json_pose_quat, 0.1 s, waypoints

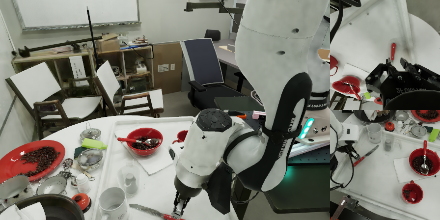R 420 203 75, 19 -8 -98, 36 93 0, 38. Camera 469 560 626, -3 -86 -51, -100 4 0
{"arm": {"position": [0.420, 0.203, 0.075], "rotation": [0.103, 0.184, 0.977, -0.021], "gripper": 0.038}}

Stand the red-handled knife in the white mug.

{"arm": {"position": [0.424, 0.205, 0.055], "rotation": [0.102, 0.185, 0.977, -0.019]}}
